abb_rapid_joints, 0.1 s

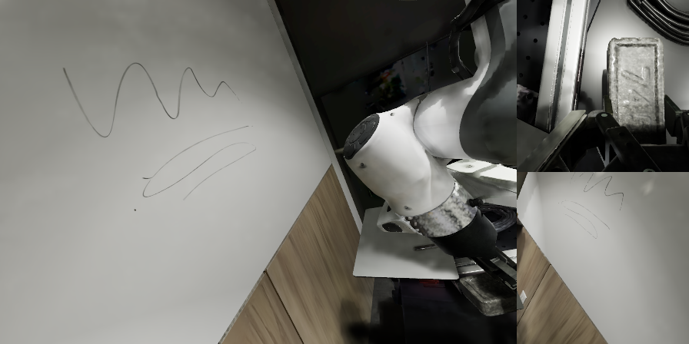R joints 20 2 27 -161 11 142 13, 161 217 74, -35 -17 -92, -41 91 -1, 48. Camera 225 594 462, 60 -78 -18, -76 -49 -43
MoveAbsJ [20.2,2.4,27.3,-161.0,11.4,141.5,13.3], vmax, fine, tool0;
g_MoveTo 48.4;

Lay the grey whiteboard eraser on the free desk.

MoveAbsJ [20.7,11.5,26.5,-158.5,7.4,146.6,16.3], vmax, fine, tool0;
g_MoveTo 8.1;
